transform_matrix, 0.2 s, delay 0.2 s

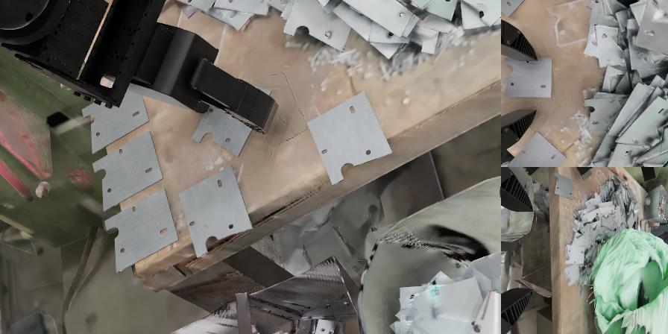R 374 -235 117, 81 11 -58, 13 -99 0, 94. L 557 59 12, 9 -9 -99, -61 -79 1, 67. Camera 72 -243 702, 49 34 -80, -12 -88 -45
right matrix: 0.575 0.133 0.807 0.374 0.081 -0.991 0.106 -0.235 0.814 0.004 -0.580 0.117; gripper: 0.094
left matrix: 0.783 -0.615 0.092 0.557 -0.609 -0.788 -0.086 0.059 0.125 0.011 -0.992 0.012; gripper: 0.067

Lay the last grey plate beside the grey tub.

left matrix: 0.783 -0.615 0.098 0.567 -0.610 -0.789 -0.081 0.066 0.127 0.004 -0.992 0.008; gripper: 0.068
